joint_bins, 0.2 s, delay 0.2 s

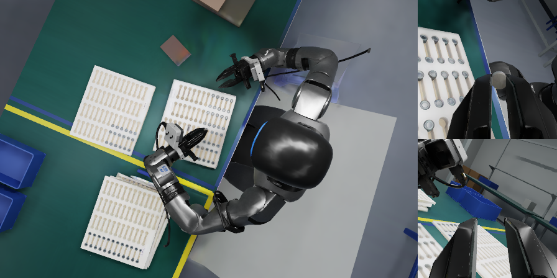R joints -3 -47 28 15 26 -73 24, 218 -122 158, 54 80 26, 65 -60 47, 17. L joints -61 52 -57 15 -56 29 -80, 209 24 120, -48 -83 -27, -77 26 58, 8. Camera 175 62 1099, 1 -3 -100, -91 -41 0

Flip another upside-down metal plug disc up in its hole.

122 133 136 126 125 129 134 57 139 134 137 121 102 142 142 9
